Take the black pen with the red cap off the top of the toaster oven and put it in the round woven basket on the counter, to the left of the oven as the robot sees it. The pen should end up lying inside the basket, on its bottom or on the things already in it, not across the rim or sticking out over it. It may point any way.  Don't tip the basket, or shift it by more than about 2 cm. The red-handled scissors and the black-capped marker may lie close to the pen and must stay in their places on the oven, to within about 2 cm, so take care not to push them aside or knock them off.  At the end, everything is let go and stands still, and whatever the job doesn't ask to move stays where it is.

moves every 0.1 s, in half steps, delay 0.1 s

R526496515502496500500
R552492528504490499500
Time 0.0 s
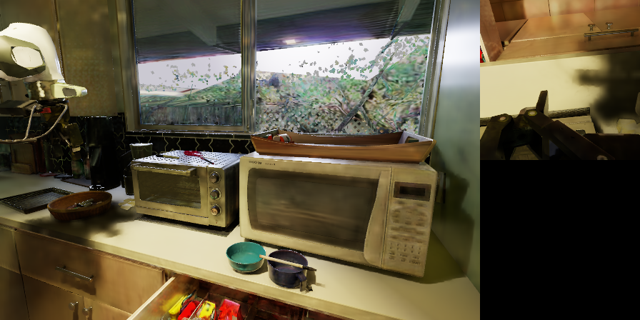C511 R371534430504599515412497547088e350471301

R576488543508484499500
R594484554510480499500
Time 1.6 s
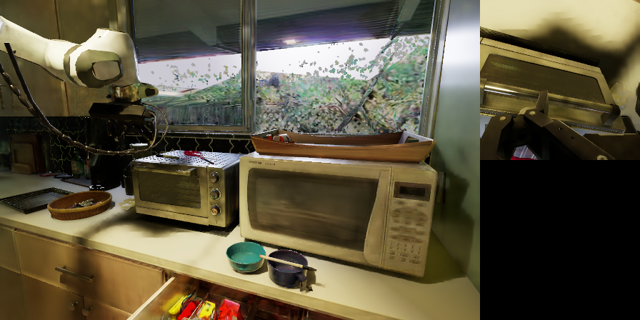C511 R414530452494593536400493501088e365469320

R592486569518466498500
R594488569518466498500
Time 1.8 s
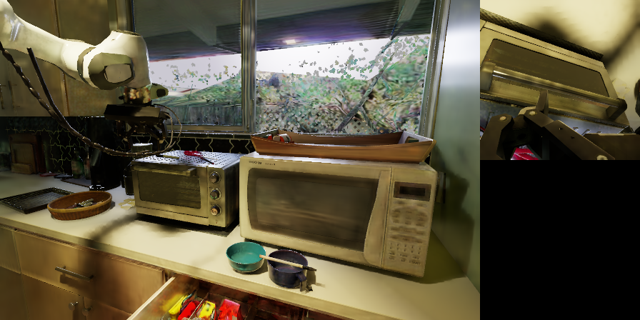C511 R420530456491591539400493493088e368469324

R598488568518466498500
R571490551512476498500
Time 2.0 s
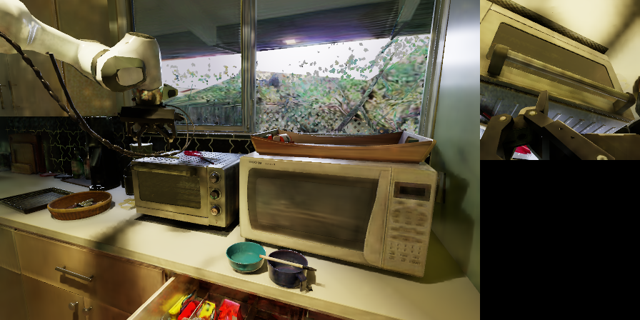C511 R426530460488590543401494485088e371470329

R571490551512476498500
R571490553512474500500
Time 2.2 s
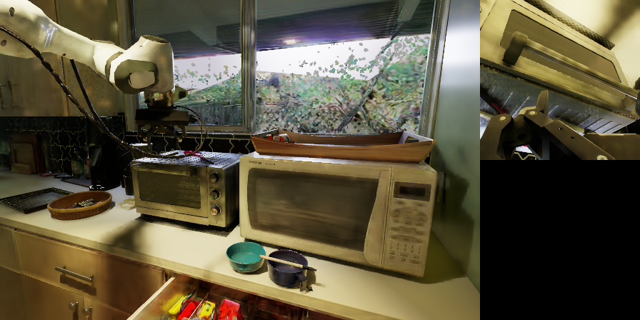C511 R432530463486588545402496479088e374471334

R582488558514472500500
R570490545510478501500
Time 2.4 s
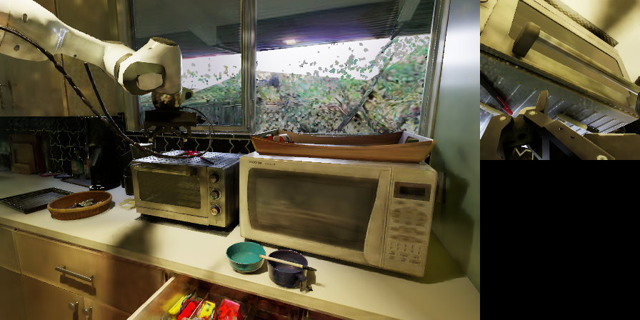C511 R436530466484587546404496473088e376473338

R577494548510480499500
R577496552510478499500
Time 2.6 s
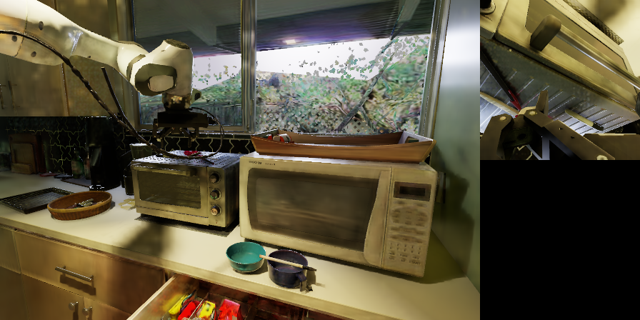C511 R440530468482586547405497470088e379475341

R584496558512478498500
R590498559510480499500
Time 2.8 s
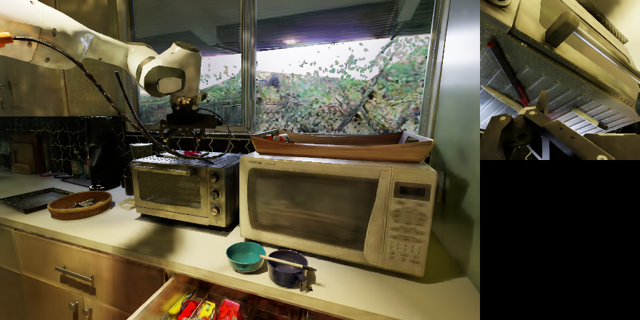C511 R446531471480585548407498464088e383478346

R586500555508486499500
R575500551506488499500
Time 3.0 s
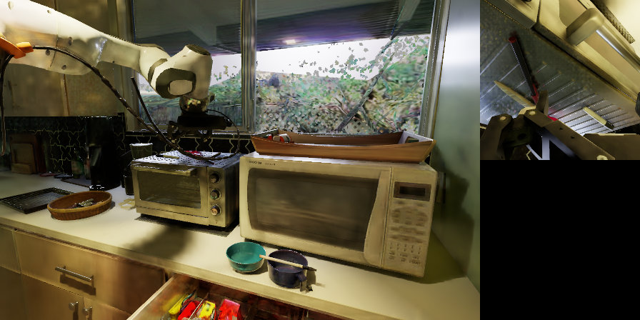C511 R450531473478584549408499462088e386480349

R560496545504490499500
R548494540504492499500
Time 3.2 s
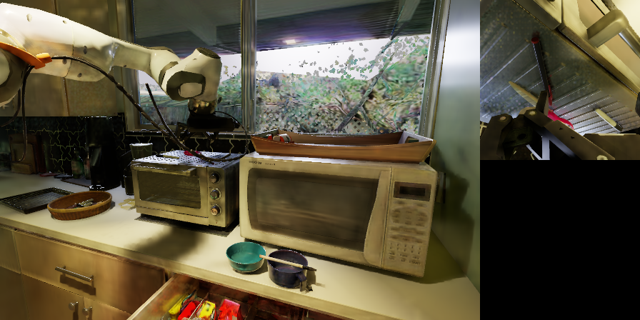C511 R456532476477584549408499460088e390484354

R541490533504494499500
R534490528504494501500
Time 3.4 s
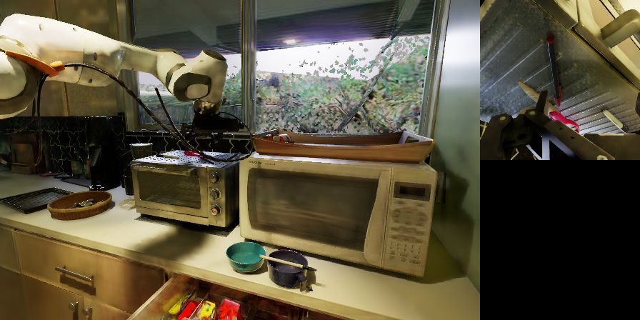C511 R460533479477584549409499458088e394488358

R529490524504496501500
R527490521
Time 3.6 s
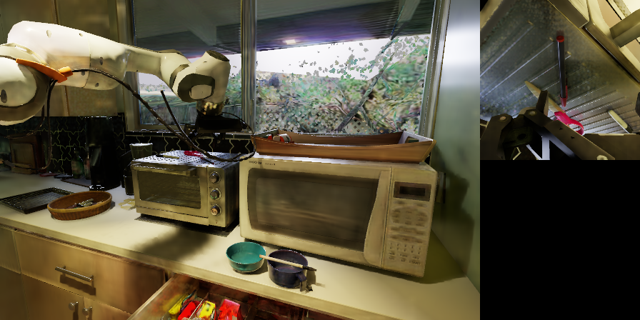C511 R461534480477584549409499458088e396490359

R525490521
R523490519
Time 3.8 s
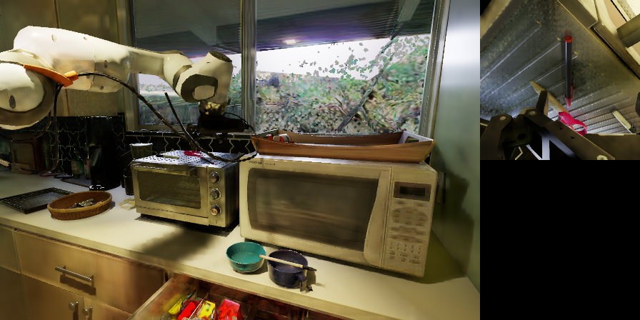C511 R463534481477584549409500458088e398493361

R518490518
R514490514
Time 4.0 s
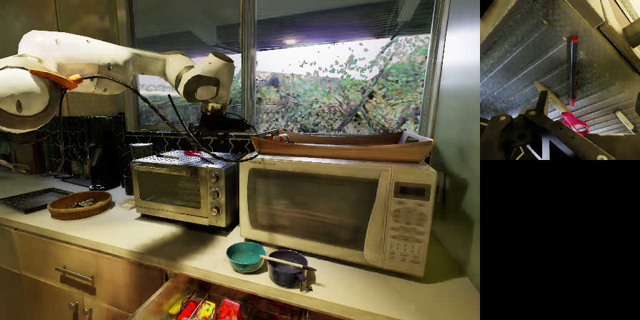C511 R465534482477584549410500457088e399494362

R509488511
R505486509
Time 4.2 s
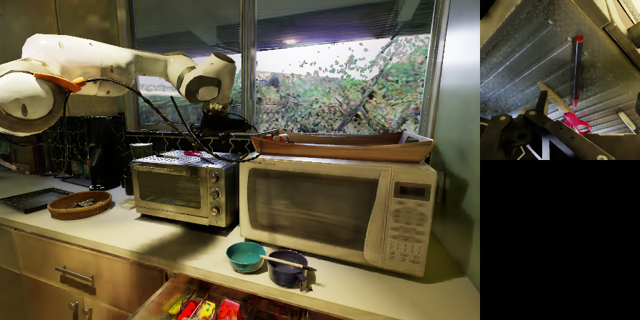C511 R465534482477584549410500457088e400495362

R503486508
R505488505
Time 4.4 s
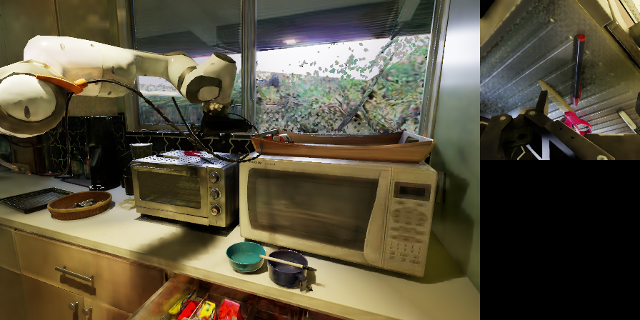C511 R465534483476584549410500457088e400496363

R504494503
hold
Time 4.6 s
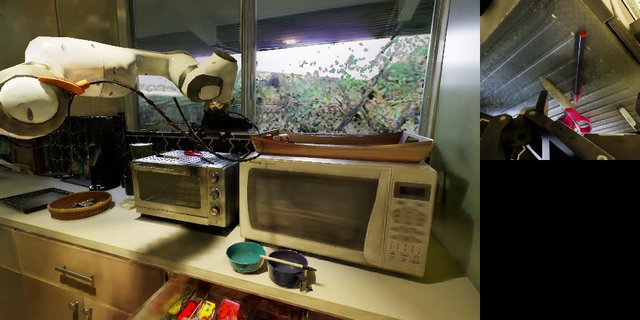C511 R466533483476583550410500457088e401497363

hold
hold
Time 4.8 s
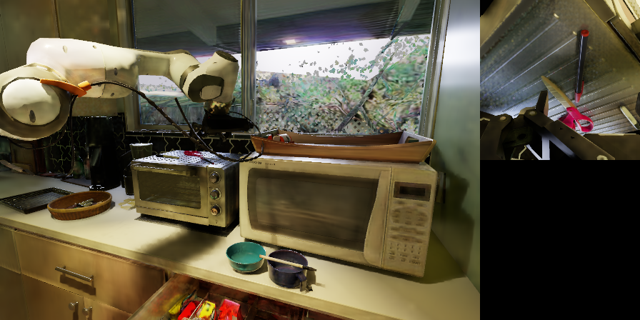C511 R466533483476583550410500457088e402497363

hold
hold
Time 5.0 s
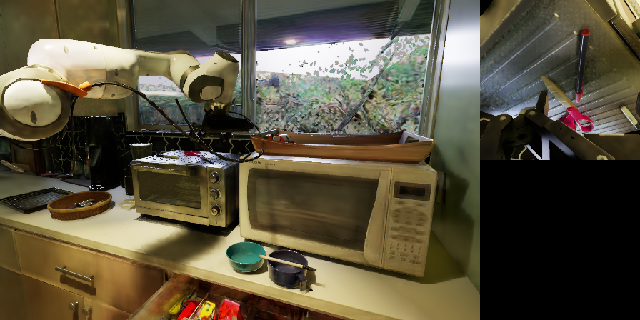C511 R466533484476583550410500457088e402498363

hold
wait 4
R495510507497498490460
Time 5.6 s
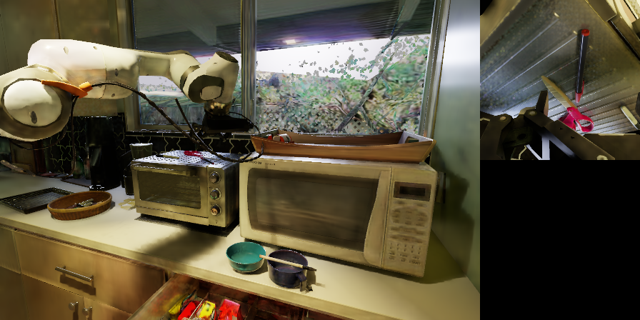C511 R466533484475583550410500457088e402498363

R492520517492496483460
R492520517491496481460
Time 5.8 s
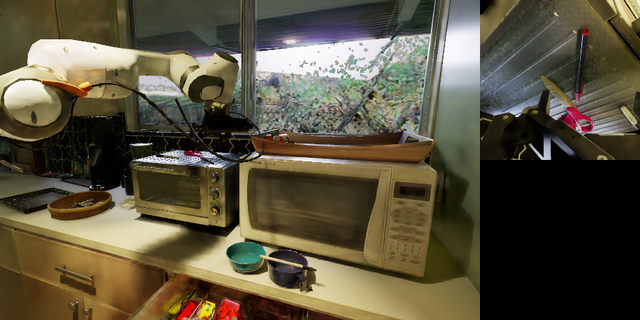C511 R466533484476583550410500456080e401498364

R497526521491496477460
R505528520491498475463
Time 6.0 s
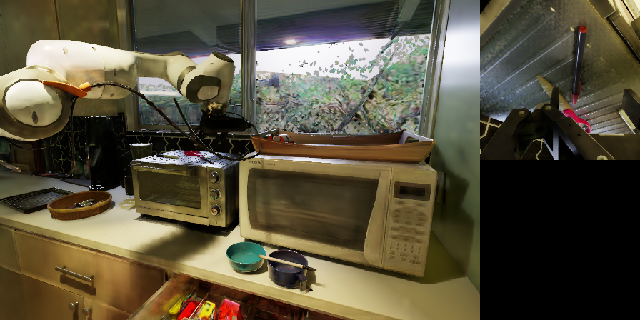C511 R464534485477585548411502455062e400498364

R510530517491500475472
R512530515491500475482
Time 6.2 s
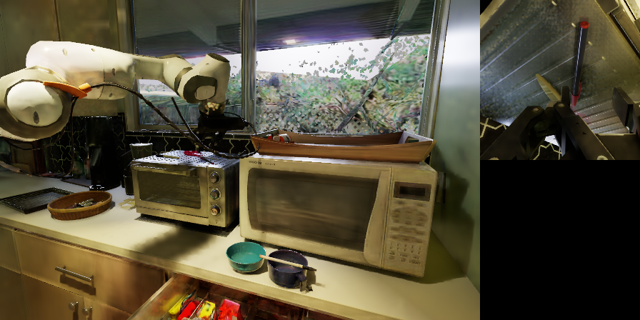C511 R463535487481587546412505454043e399498366

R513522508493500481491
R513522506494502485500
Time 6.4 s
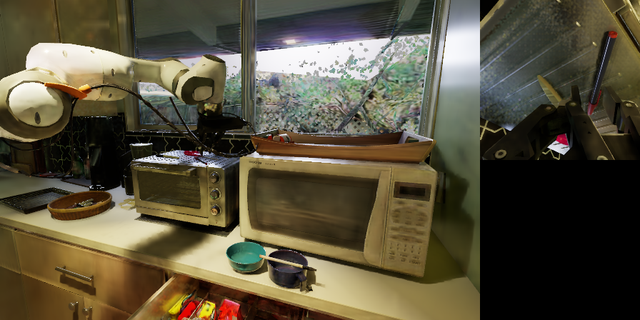C511 R463537488484588544412508453030e398498367

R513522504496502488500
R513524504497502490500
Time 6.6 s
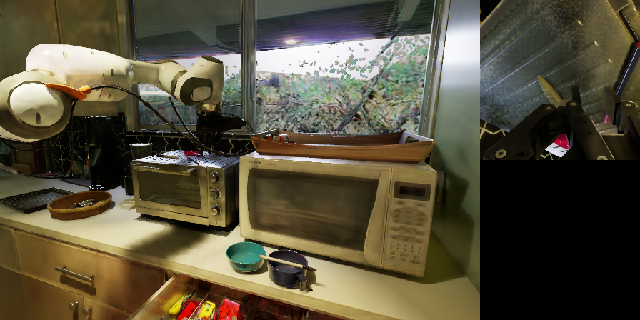C511 R463538488486589543412509452029e398498367

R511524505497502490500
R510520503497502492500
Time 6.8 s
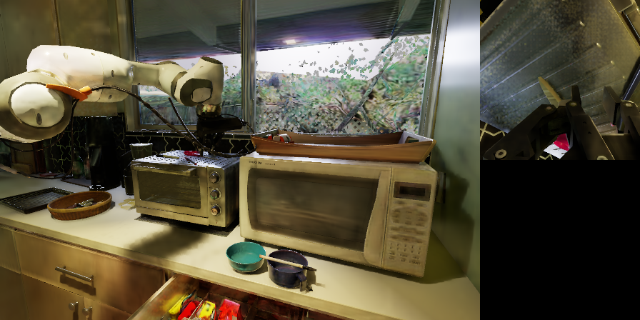C511 R463538489486589543412509452029e398499367

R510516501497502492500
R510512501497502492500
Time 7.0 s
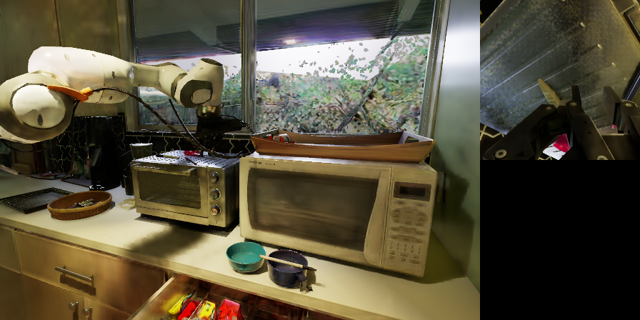C511 R463539489486589543413509452029e398499368

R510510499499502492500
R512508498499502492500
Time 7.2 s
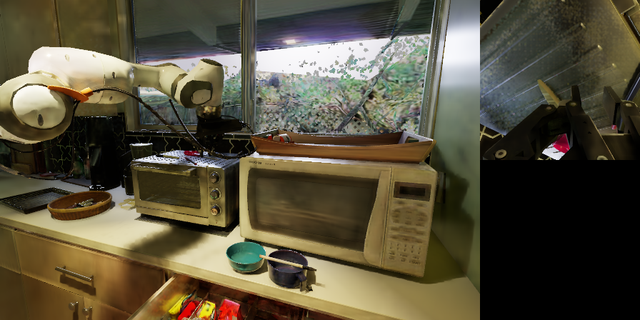C511 R463540489486589543413509452029e398499368

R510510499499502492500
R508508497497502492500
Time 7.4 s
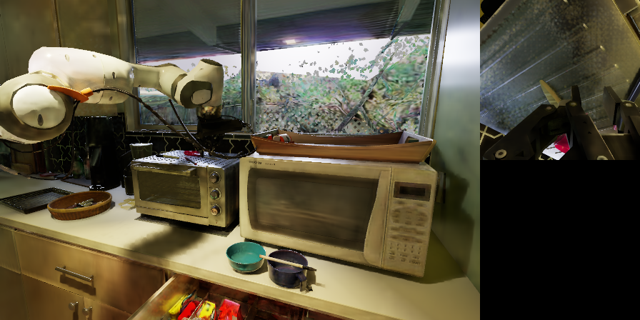C511 R464540489487589543412510453029e398499368

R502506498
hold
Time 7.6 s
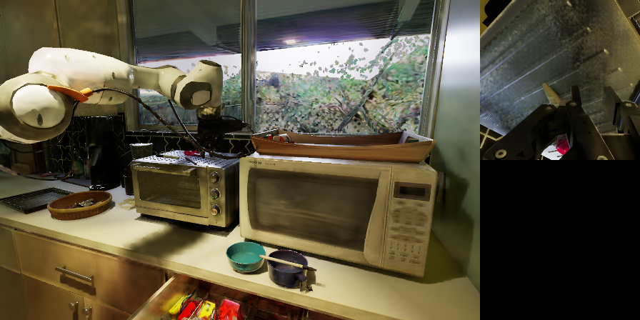C511 R464541490489590543412511453029e398499368

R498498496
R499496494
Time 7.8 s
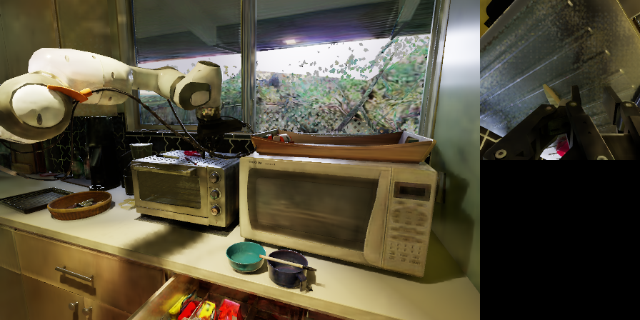C511 R464541490490590542413512453029e397499368

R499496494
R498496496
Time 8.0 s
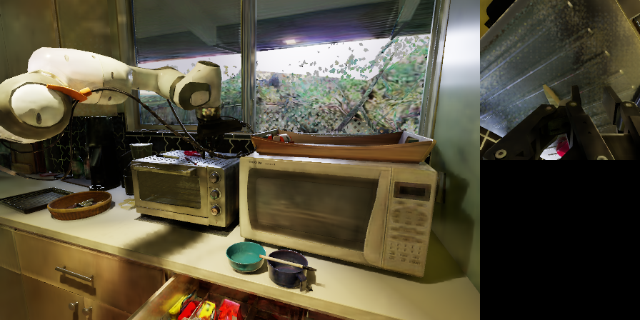C511 R465541490490590542413513453029e397499368

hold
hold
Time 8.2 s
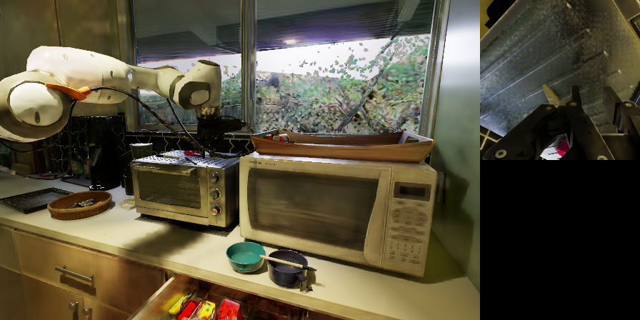C511 R465541489490590542412512453029e397498368

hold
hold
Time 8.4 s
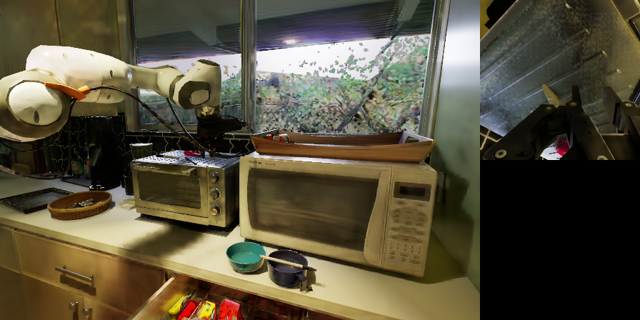C511 R464541489490590542412512454029e397498368

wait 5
R496486501501500504500
R494470499499500506500
R475460495495498509500
R461452491494498513500
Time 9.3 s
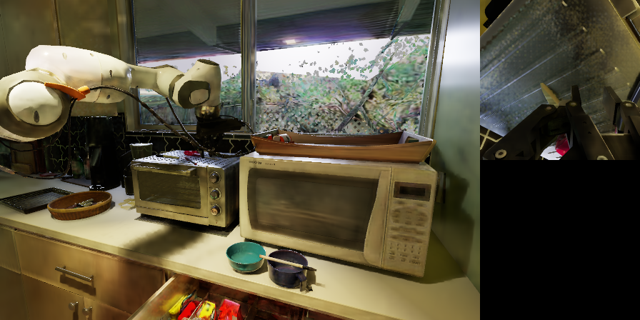C511 R463540489489590542412511454029e397498368

R451468492494498515500
R448484491494498515500
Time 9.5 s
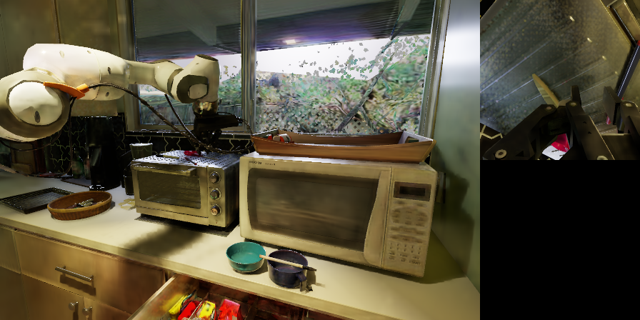C511 R460537488487591540412508453029e396498368

R453498492494498513500
R461510493495498511500
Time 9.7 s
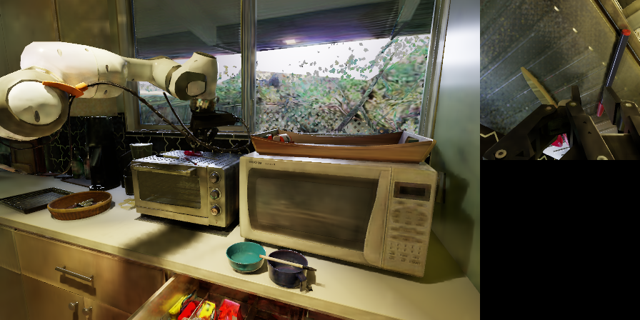C511 R456535488484591539412505453029e396498368

R467518492497498508500
R473520491497498506500
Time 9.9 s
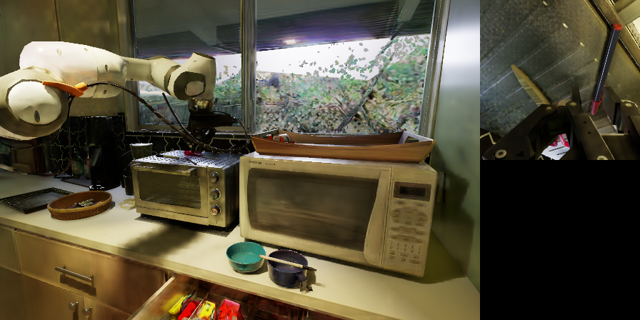C511 R455536488483591538412503453029e396497368

R477518493
R483510496
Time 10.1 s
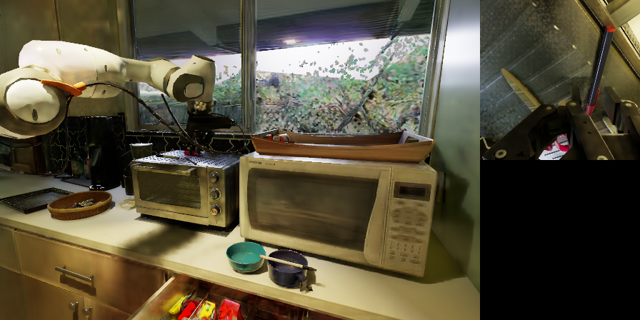C511 R452538488481591537412501453029e395497367

R488510498
R490512499
